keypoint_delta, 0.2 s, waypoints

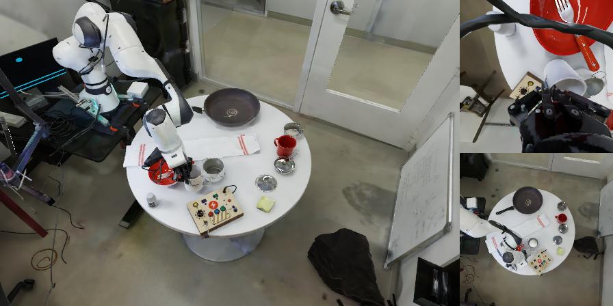R -168 955 670, 22 97 -10, 41 0 91, 8. Camera 1061, 0 76 65, 100 0 0

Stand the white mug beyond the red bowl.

R503513498509499509502498495
